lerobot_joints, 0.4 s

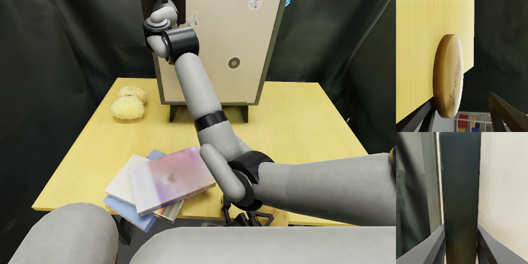R joints -12 -39 -29 -92 -23 27 11, 677 162 497, 95 26 18, 26 -97 0, 30. L joints 38 25 -27 -119 63 37 -13, 275 -135 22, 35 -92 -16, 0 -17 99, 55. Torso joints 640. Base. Camera 63 60 614, 70 0 -72, 0 -100 0
{"right_j1.pos": -11.5, "right_j2.pos": -38.9, "right_j3.pos": -28.7, "right_j4.pos": -91.6, "right_j5.pos": -23.4, "right_j6.pos": 26.9, "right_j7.pos": 10.6, "right_grip.pos": 33, "left_j1.pos": 38.0, "left_j2.pos": 25.1, "left_j3.pos": -27.5, "left_j4.pos": -118.9, "left_j5.pos": 63.1, "left_j6.pos": 37.3, "left_j7.pos": -13.2, "left_grip.pos": 62, "t1.pos": 640.0, "forward.pos": 0.0, "left.pos": 0.0, "turn_left.pos": 0.0}

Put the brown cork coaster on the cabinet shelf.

{"right_j1.pos": -11.5, "right_j2.pos": -38.9, "right_j3.pos": -28.7, "right_j4.pos": -91.6, "right_j5.pos": -23.4, "right_j6.pos": 26.9, "right_j7.pos": 10.6, "right_grip.pos": 27, "left_j1.pos": 38.0, "left_j2.pos": 25.1, "left_j3.pos": -27.6, "left_j4.pos": -118.7, "left_j5.pos": 62.8, "left_j6.pos": 37.3, "left_j7.pos": -13.2, "left_grip.pos": 63, "t1.pos": 640.0, "forward.pos": -0.1, "left.pos": -0.1, "turn_left.pos": 0.0}
